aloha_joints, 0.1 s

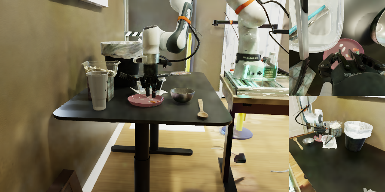R joints 6 41 18 -117 -29 153 -12, 513 257 34, 0 0 -100, -84 54 0, 36. Camera 328 1552 388, 16 -95 -27, -99 -17 0
[0.104, 0.713, 0.323, -2.042, -0.499, 2.670, -0.203, 0.41]

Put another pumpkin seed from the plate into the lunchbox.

[0.101, 0.723, 0.324, -2.039, -0.497, 2.672, -0.206, 0.33]
